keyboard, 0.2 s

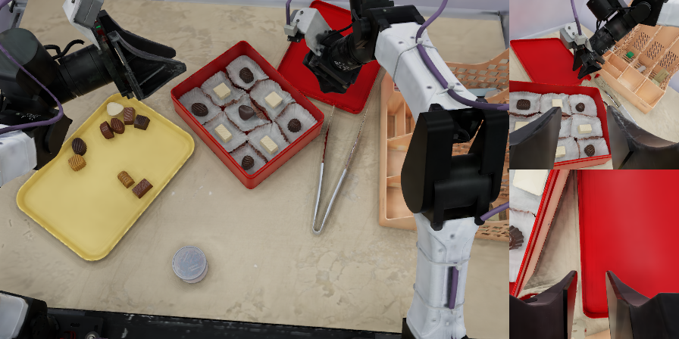R 149 741 502, -43 85 29, 42 -10 90, 26. L -120 546 410, 88 -3 48, 43 -38 -82, 46. Camera 808, 1 92 39, 100 -1 0

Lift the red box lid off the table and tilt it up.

R> f5 L> a2 r2 l1 x1
